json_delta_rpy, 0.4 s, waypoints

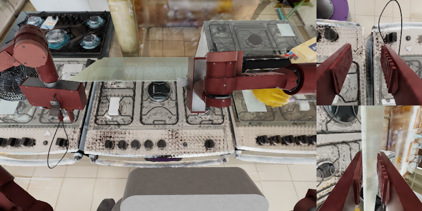R 475 -83 266, 70 1 -71, 71 -1 70, 14. L 341 373 221, -31 15 -94, 5 99 14, 31. Camera 113 37 756, 46 0 -89, -1 -100 0

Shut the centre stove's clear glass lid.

{"right": {"position": {"x": -54.2, "y": 0.0, "z": -76.8}, "rotation": {"roll": -0.5, "pitch": 1.9, "yaw": 0.3}, "grip": 0.26}, "left": {"position": {"x": 0.1, "y": 0.1, "z": 0.1}}}
